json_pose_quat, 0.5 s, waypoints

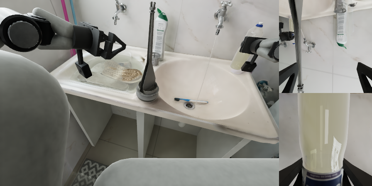R 686 -450 143, 90 -25 -36, 28 96 2, 49. L 480 148 259, 65 -63 -42, 69 72 -1, 89. Base. Camera 62 61 456, 70 1 -72, 0 -100 -1
{"right": {"position": [0.686, -0.450, 0.143], "rotation": [0.562, 0.119, 0.815, -0.073], "gripper": 0.049}, "left": {"position": [0.480, 0.148, 0.259], "rotation": [0.500, 0.310, 0.782, -0.205], "gripper": 0.089}, "base": [0.000, 0.000, 0.000]}

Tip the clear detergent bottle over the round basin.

{"right": {"position": [0.687, -0.456, 0.149], "rotation": [0.566, 0.127, 0.810, -0.085], "gripper": 0.006}, "left": {"rotation": [0.500, 0.311, 0.782, -0.205]}, "base": [0.000, 0.000, -0.001]}
